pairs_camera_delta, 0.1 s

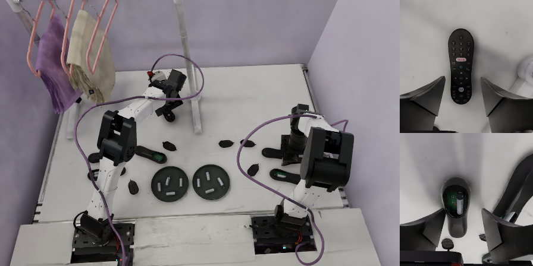R 335 91 1040, 19 55 81, -12 83 -54, 65. L -145 -109 1136, -29 -5 96, 85 -47 23, 66. Camera 967, -1 -50 -86

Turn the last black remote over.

R: position x=+1 y=-29 z=-27 rotation rx=+3.4 ry=+0.2 rz=-0.2 grip=+1 | L: position x=+0 y=+13 z=+13 rotation rx=-1.2 ry=+0.0 rz=+0.5 grip=+1
